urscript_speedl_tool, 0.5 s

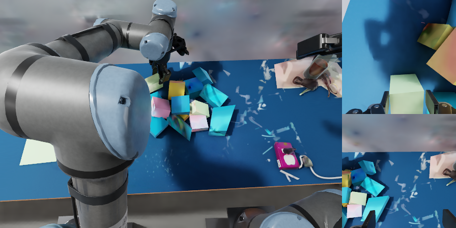R 331 349 326, 0 87 48, 100 -2 4, 88. L -49 720 535, -11 99 -11, 51 -3 -86, 53. Camera 774, 1 89 45, 100 -1 0

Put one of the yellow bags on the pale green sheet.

speedl(in_tool([0.000, 0.000, 0.000, 0.00, 0.00, 0.00]), a=5) # right
rq_move(0) # right
speedl(in_tool([0.003, 0.011, -0.093, 0.00, 0.00, 0.00]), a=5) # left
rq_move(102) # left
